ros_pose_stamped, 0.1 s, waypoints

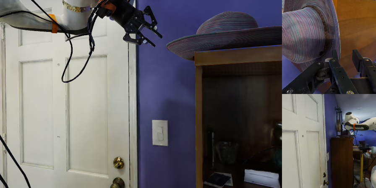R 366 -426 75, 24 -70 -67, -19 64 -74, 31. Camera -153 -711 -100, 83 55 0, 55 -83 -1
pose: {position: {x: 0.3660, y: -0.4264, z: 0.0754}, orientation: {x: -0.139, y: 0.903, z: -0.400, w: 0.072}}
gripper: {position: 0.0308}

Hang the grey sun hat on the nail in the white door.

pose: {position: {x: 0.3677, y: -0.4320, z: 0.0778}, orientation: {x: -0.140, y: 0.901, z: -0.405, w: 0.069}}
gripper: {position: 0.0302}
